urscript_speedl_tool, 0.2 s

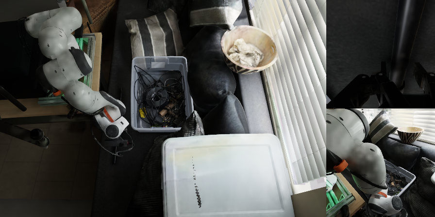R -313 1421 570, -14 91 40, -99 -14 -1, 44. Camera 1128, -1 89 45, 100 1 0

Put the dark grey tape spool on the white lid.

speedl(in_tool([-0.001, -0.001, -0.003, 0.00, -0.02, 0.00]), a=5)
rq_move(124)
